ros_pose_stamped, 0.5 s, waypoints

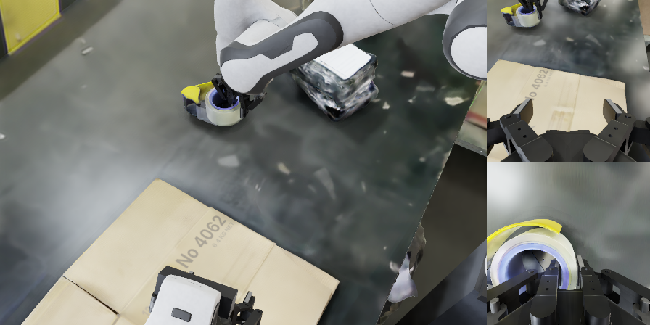R 679 -376 53, 0 0 -100, -100 -6 0, 17. L 450 53 213, 15 -69 -71, -98 -21 0, 85. Camera 305 221 876, 29 -48 -83, -86 -52 0
right_pose: {position: {x: 0.6795, y: -0.3758, z: 0.0531}, orientation: {x: -0.728, y: 0.685, z: 0.003, w: 0.000}}
right_gripper: {position: 0.0165}
left_pose: {position: {x: 0.4498, y: 0.0527, z: 0.2134}, orientation: {x: 0.718, y: -0.582, z: 0.297, w: 0.239}}
left_gripper: {position: 0.0850}

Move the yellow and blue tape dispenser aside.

right_pose: {position: {x: 0.7104, y: -0.3908, z: 0.0558}, orientation: {x: -0.728, y: 0.685, z: 0.004, w: 0.000}}
right_gripper: {position: 0.0002}
